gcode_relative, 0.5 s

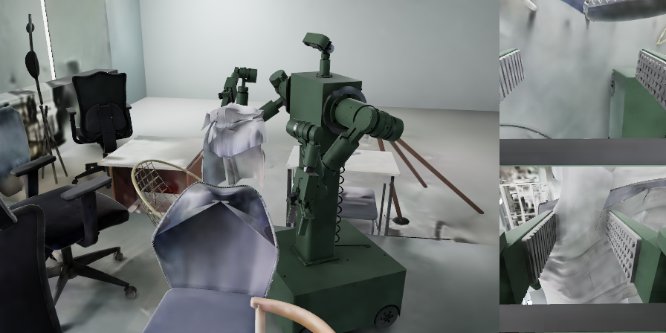R 362 -260 1015, 44 82 -37, -22 -29 -93, 41. L 321 432 738, 19 1 -98, 0 -100 -1, 85. Camera 941 1677 1475, -32 -88 -34, -94 34 0

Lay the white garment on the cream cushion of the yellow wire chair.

T1 G91 G1 X11.4 Y-2.0 Z-24.0 A-0.9 B0.7 C-0.1 S0.0
